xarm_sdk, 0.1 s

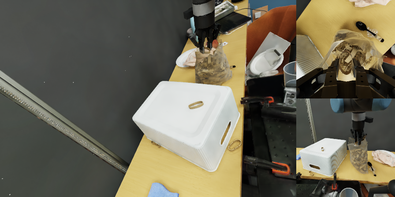R 584 -198 236, 20 -1 -98, -62 -77 -12, 25. Camera 295 380 577, 70 -43 -57, -71 -52 -48
arm.set_servo_cartesian([584.1, -198.1, 235.8, -173.1, -9.0, -40.0])
arm.set_gripper_position(255)

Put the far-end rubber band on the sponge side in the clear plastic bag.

arm.set_servo_cartesian([587.2, -201.4, 222.4, -173.1, -8.9, -40.0])
arm.set_gripper_position(155)
